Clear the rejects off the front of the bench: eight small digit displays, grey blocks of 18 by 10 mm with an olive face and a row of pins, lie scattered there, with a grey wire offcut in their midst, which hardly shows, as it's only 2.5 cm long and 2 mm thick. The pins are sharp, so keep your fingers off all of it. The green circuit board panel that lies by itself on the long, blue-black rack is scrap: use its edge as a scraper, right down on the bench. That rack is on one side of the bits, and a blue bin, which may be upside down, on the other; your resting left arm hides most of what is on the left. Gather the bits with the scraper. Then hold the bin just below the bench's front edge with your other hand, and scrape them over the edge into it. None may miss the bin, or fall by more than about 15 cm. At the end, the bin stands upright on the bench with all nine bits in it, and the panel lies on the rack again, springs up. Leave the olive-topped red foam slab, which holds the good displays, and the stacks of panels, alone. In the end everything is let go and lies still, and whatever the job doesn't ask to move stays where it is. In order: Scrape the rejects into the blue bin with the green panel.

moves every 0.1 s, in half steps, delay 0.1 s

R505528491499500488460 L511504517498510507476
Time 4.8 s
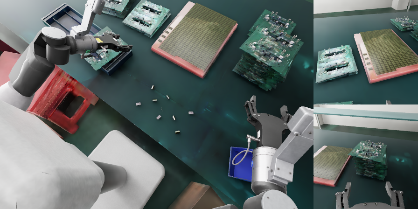C568 R575609294536529589593499463070e493635203 L469641374559557556569499428071e374632288

R514556482497502477460 L520508532498520514476
R514570479495504484470 L519502541501518514485
R510570477494502482489 L520500535499518516500
R510570474493502478500e466490456 L523500533499522518500e496458602
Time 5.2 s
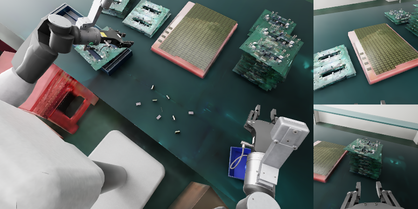C568 R578617291540524588591484463030e486635199 L473643378561563548560503420048e374629300

R509570475492504483500e474488457 L519498531501518517500e493456592
R503570478488502481500 L516496528502516522500
R503572475484502477500 L520496520501520524500
R500558480489502486500 L518490519503514518500
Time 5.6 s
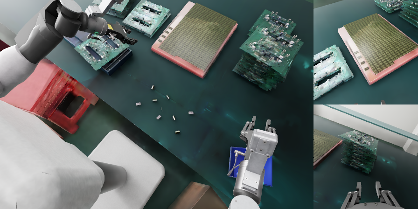C568 R580628287546522586586467462029e481633192 L477643382557572539548509413048e374620318

R497554482486504485500 L512490516504514522500
R495556481480506478500e487484460 L518492504502520529500
R489560483476506478500e488480456 L511488511506522534500
R486556485472506481500 L512488509507522532500
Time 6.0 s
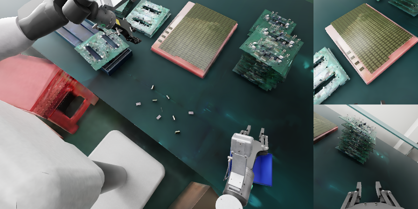C568 R580639283553524581579450463029e477631187 L481643382550581531534515407048e375603336

R488540491472508484500 L508492507506524531500
R488528497471510485500 L505496504502526529500e537404547
R487518503472512486500 L499506511501526524500
R486514505474514490500e509496488 L495512514500530523500
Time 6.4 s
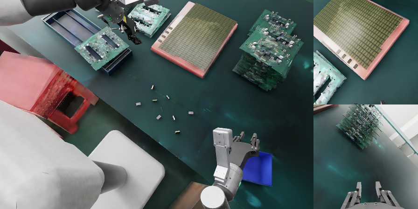C568 R579647280562534571569433471029e475629183 L483643382537590524512521403048e380583347

R486510505474514492500e517498492 L487522515498532520500
R485506507469514493500 L483524523498532517500
R484502505472516496500 L472528529495532516500e519446508
R482498506474516500500 L469530529493534513500e519458505
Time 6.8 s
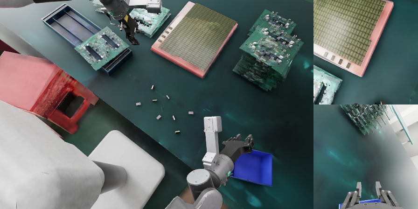C568 R577650279572544553562425478029e477629183 L481648383530595512485517403048e385571351

R480502498474518502500 L459528539496532511500
R479502493476518506500 L454530538496532511500
R475508481479518509500 L447528539493534511500
R475510471480520510500 L443524541492534509500
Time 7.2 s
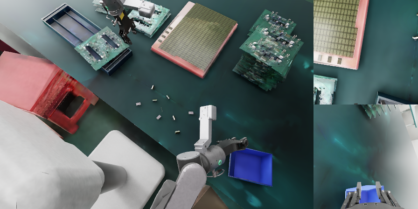C568 R573652276577555533562423484029e482631187 L473654389524597500459511409048e388566352

R473518465483520513500 L440520544495530509500
R475516468487516513500e492508519 L445516537496524508500
R479514470489512511500e470510523 L455514530496520505500
R479516473494510512500 L463512524497516502500
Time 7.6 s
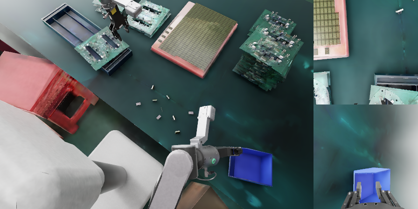C568 R568656268575565515567427486029e485632189 L463657396518598491440504420048e391566352

R487512477496508508500 L468510517498512504500
R490510477495508506500e461504518 L474508512498510504500
R491510482496506505500e448506528 L482506509498508501500
R489512486499506508500 L485506509498506501500
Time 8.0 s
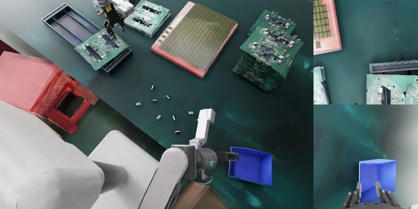C568 R565658264572569508570430485029e480633192 L457659399516598488433502426048e392567352

R492508483498504507500 L483504508500506503500e513488500
R495504486498504504500e462502522 L485504507500506503500e514486502
R495506486e455502527 L484502512500506503500
R489510489499506506500 L486502511498506501500
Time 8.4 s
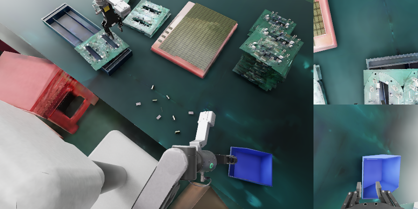C568 R564660261569572506572432484029e474633195 L454659401514598487430501429048e394566352

R495506491 L491502505
L496502501
hold
hold
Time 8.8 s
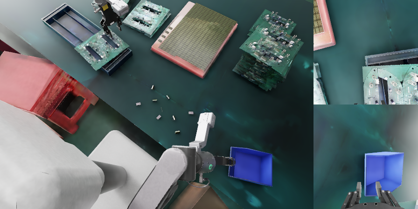C568 R563660260568573504573433483029e472633197 L453659402514598486428500430048e395567352

hold
R509524498492506503500 L498522491504500505500
R517542499487510503500 L499538486506500505500
R520542502487508503500 L498542481505500506500
R512526503491506502500e493506541 L494530489
R514518502494506502500e490504536 L498522494
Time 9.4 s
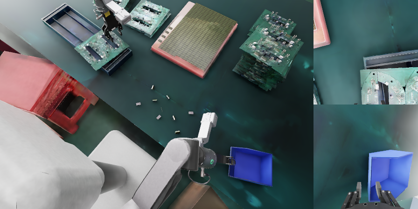C568 R566667260567574494573433485029e473635202 L452666400511599489429500430048e395567352

R513518500496504501500 L500520497
R516516498496504501500 L500520500
R512514499 L500516500e513498500
R512508499497502500500 L500514500e511496501
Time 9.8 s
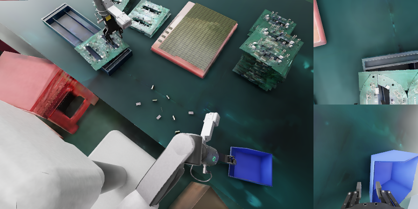C568 R568671259565575490573434485029e473635207 L453670399510599489429500430048e396569352

R512508499497502500500 L498510504
R513508497497504500500e501502517 L500510503
R513508497497504500500e499502518 L500514500
R507506499 L500510500
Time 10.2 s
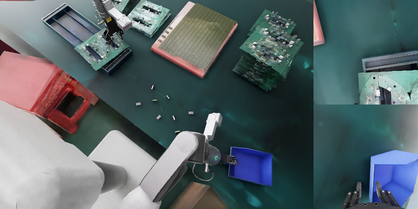C568 R570673259565575487573434484029e474636209 L452672400510599490429500430048e397569352

hold
hold
hold
hold
R500502500498500501472 L502500499500500500460
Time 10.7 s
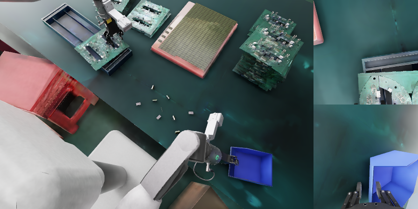C568 R571673259565575487573433484029e474636211 L452673400510599490429500430048e398570352

R500502500498500501472 L502500499500500500460
R500498500499500498484 L500500500500500500464
L500500500500500500464
L500500500500500500464
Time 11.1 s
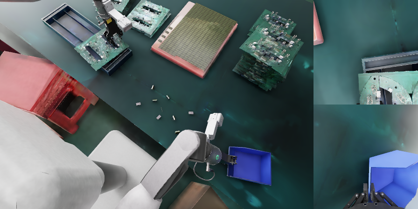C568 R571673259565575486573434484004e474636211 L452673400510599490429500430037e398570352

hold
R498480501500492500497 L500482500
R500460500500484500497 L500466500
R506452498500478497497 L501448502496500495490
R506456498500476497497 L500442503493500491490
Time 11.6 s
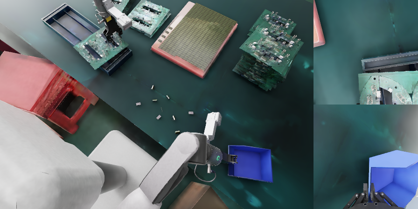C568 R570669260565575491575434490004e475635208 L452669399510599489428499430037e397568352

R504470495499482498497 L501460504497500492490
R505478494499490498497 L501484504
R503484498499492498497
R503482498500490497497e519496470
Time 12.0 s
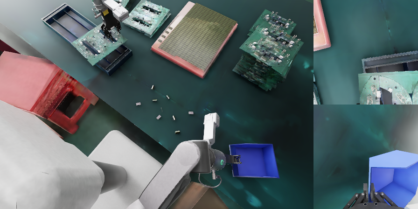C568 R571664260566575498575434498004e476635203 L453663399514598486428500430037e394565352

R503482498500490497497e523496467 Le510488500
R505486496499494498497 Le510486500
R502494499 L497498502
hold
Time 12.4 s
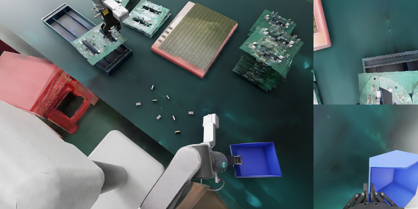C568 R571662259566575502575434502004e479634198 L453663399514598487428500430037e395564352

R503496500
R503496500
R503496500
hold
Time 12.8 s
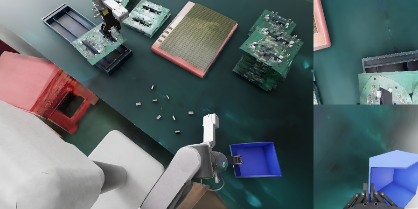C568 R571662259566575502575434503004e479634198 L452663399514598486428500430037e395564352

hold
hold
R503500498500490497497 L522490480495498494490
R505502496501480494497 L543482461487498487490
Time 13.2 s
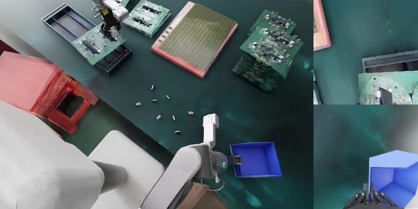C568 R571661260566575504575433504004e479634197 L453662399514598486429500430037e395563352

R503504488498478494497 L553476454487498483490
R500504487498486497497 L534484469491498489490
R500504487499486496497e508482451 L533484467491496489490
R501504492501480494497e507476444 L545480460489496486490
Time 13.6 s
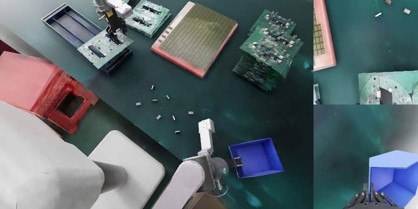C568 R571661260568572513571431513004e479631189 L462659391524595479430501429037e394563352

R503506485498476494497 L552478452488498484490
R502504486498486497497 L535484467493498491490
R503504485498486497497 L534486469491498492490
R503504490500480497497 L545484460487498487490
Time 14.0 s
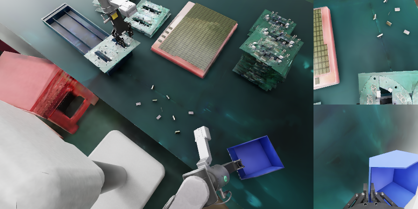C568 R572662259568570523566428522004e479627180 L471655383532591473431502428037e392563352

R505506484499478496497 L553482451488498484490
R502504486498486497497 L535490463493498491490
R501506484498486497497 L535490463491500492490
R501504489499480496497 L544488458489498489490
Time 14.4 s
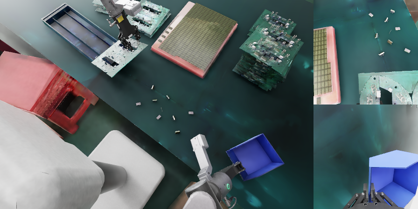C568 R572662258566568533561427531004e478623173 L480652375540585467432503427037e393564352

R504508482499478496497 L555486450486500485490
R502508483499486498497 L537492463490500490490
R501508479497486500497 L536492465493500491490
R499506483499480498497 L545490457490500490490
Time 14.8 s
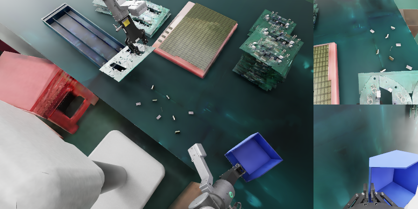C568 R572663256562566542554425538004e478619167 L488649367547579461433503426037e394565352

R502508473498478497497 L552488447486502488490
R501508479499486498497 L537494463491500492490
R499508476497486500497 L537494463491500492490
R493506478497480500497 L547490456489500489490
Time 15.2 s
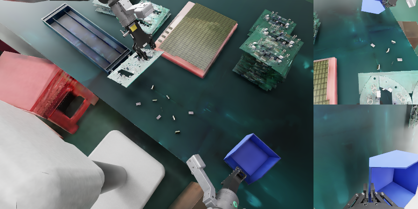C568 R572663254558565550548424544004e479614163 L496648359552573456433503426037e396567352

R495506468496478498497 L555490447486502488490
R498506474497486500497 L536494462489502493490
R494506472496486501497 L536494465491500492490
R486502475496480501497 L545490460489498489490
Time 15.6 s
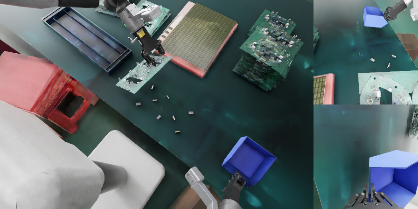C568 R570663250549565558539424552004e480608157 L506645350557565450433502426037e401571352

R485502468494478502497 L554490445486500488490
R490504475496486501497 L538494461488502491490
R488502474496486501497 L536494465490500490490
R478500474494480502497 L545492460489498489490
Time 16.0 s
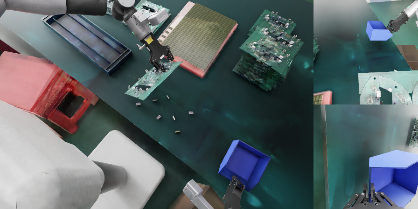C568 R567663246541567563532426558004e481603153 L515643342561556445433501426037e405574351

R477498470494478502497 L553490444485498487490
R484500477496486501497 L538494461488500491490e515534491
R483502478494486502497 L535498463489498493490e513538490
R474500480494480502497 L547496459487494487490
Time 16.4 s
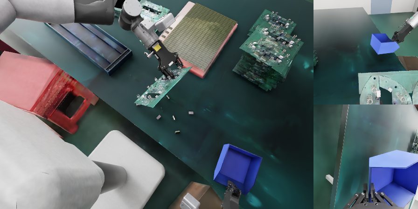C568 R563662242531569565524428565004e482597150 L524642333566547441433500425037e408580349

R472498476494478502497 L551498445485496484490
R481500479496486501497 L534500459490498490490
R480500480497486502497 L535504463490496490490
R471498482497480502497 L545504457489494486490
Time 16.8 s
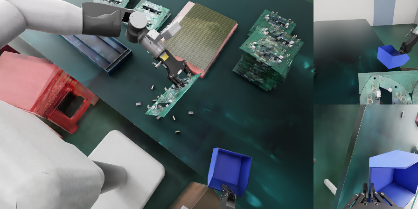C568 R557662239521571567516430569004e483593148 L532641325571536440436500423037e412586347

R468498479494478502497 L550510441486496485490
R479500483496486501497 L534506459490498490490
R478500484496486501497 L535510463491496489490
R469498486497480502497 L542512462492492486490
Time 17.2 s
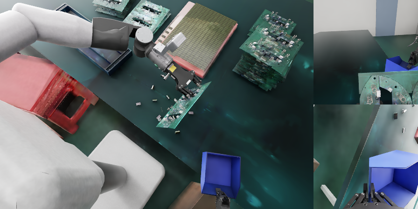C568 R551661237511572568507431572004e484589146 L541642316576525440438500422037e418593342

R469498486497480502497 L541518448490494487490
R477500487497486502497 L534514459493496491490e521542466
R480500488497488502497 L523520474495496494490e518538468
R481500489497488500497 L516522485495496494490
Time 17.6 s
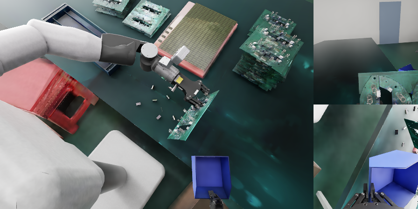C568 R546660235501573568500432573004e485587146 L547644308579517441440502420037e422599337

R483500491497488500497 L511526489
R485498494498490501497e511480494 L510520490498498497490
R488500494498494501497e512478493 L509514493
R491502492498494501497 L507516492
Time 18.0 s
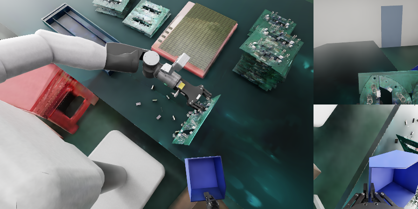C568 R541660234495574567493433574004e486585145 L551648305581512443442502419037e426604332

R491500495 L507512492499500498490
R494500495498496501497 L507512492
R491500495498494501497 L506514495499498498490
R494500495 L505510496
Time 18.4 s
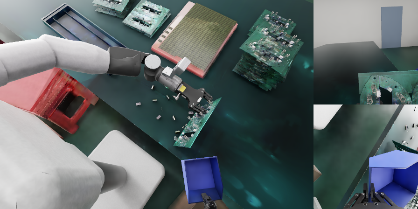C568 R539659234492574566491433574004e487583145 L552650304581511443442502419037e428605330

R499502496e506488498 L502506499
R502502496e506488498
R502504496
R502502496
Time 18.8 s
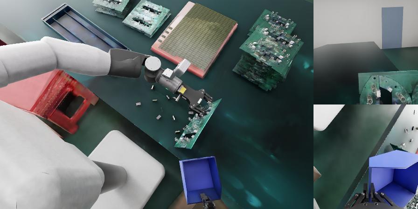C568 R538659233490574566490433574004e488582144 L552651303581511443442502418037e429606329

R503502498
hold
hold
hold
hold
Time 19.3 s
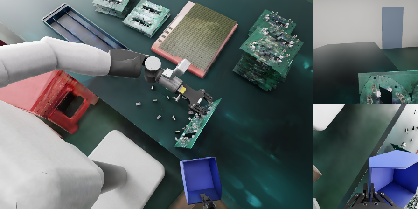C568 R539660233491575566490433574004e488582144 L552651304582510443443502418037e429606329

L500502500
L500504500
L499506498
L499508498
L500508500
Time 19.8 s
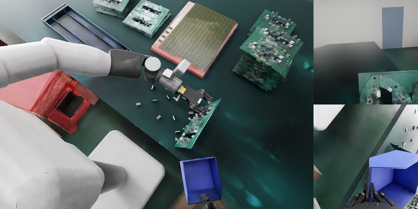C568 R539660233491575566490433574004e488581144 L552652304582510443443502418037e429606328

L500508500
L500506500
L500506500
L500508500
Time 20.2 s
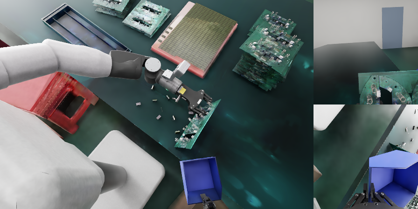C568 R539660233491575566490433574004e488581144 L552653304582510443443502418037e429607327

L500500500
hold
hold
hold
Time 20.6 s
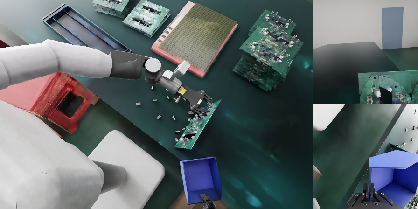C568 R539660233491575566490433574004e488581144 L553653303582510443443502418037e430607327

hold
L500504503
L497508502499500498490
L495510504
L494514505
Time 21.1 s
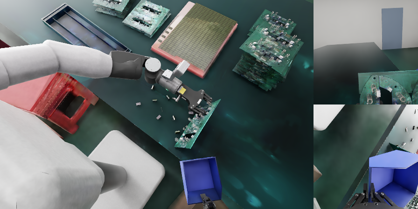C568 R539660233491575566490433574004e488581144 L552653304582509443443502418037e429607327

L475512520
L455512533
L445510543
L445508540
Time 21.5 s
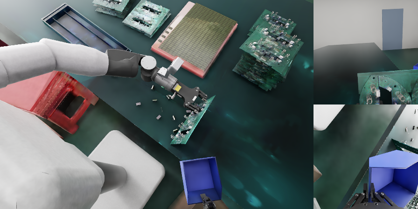C568 R539660233491575566490433574004e488581144 L547654308582509443443502418038e426607329

L447506539
L447506539
L447506539
L445506540e456506512
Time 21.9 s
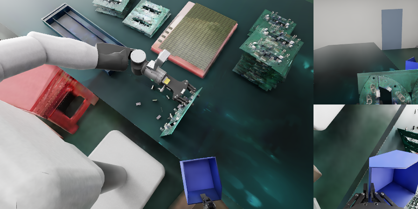C568 R539660233491575566490433574004e488581144 L537654315582509443443502418037e417606334

L446508542e456506509
L449506542
L448506540
L445508540
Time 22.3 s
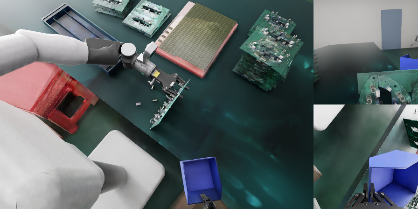C568 R539660233491575566490433574004e488581144 L527654323582509443442503418037e409606337

L445508540501500504490
L447510539502500506490
L446510542505498506490
L448510540505498506490
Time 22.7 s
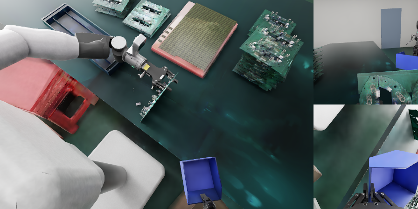C568 R539660233491575566490433574004e488581144 L517654331581510443442502418037e402604339

L464510525502500506490
L478508514
L482508509
L492498506
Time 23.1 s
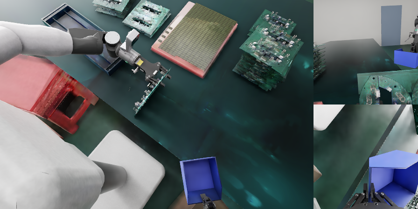C568 R539660233491575566490433574004e488581144 L511654335581513443442502418038e397603341

L502490499
L508466491
L511442491
L506458495
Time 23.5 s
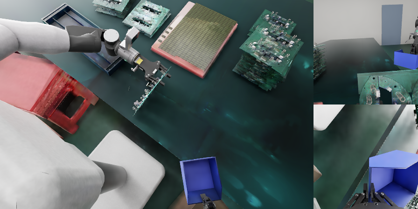C568 R539660233491575566490433574004e488581144 L512650335581514443443501418037e395601342

L502484499e492504499
Le495510494
hold
hold
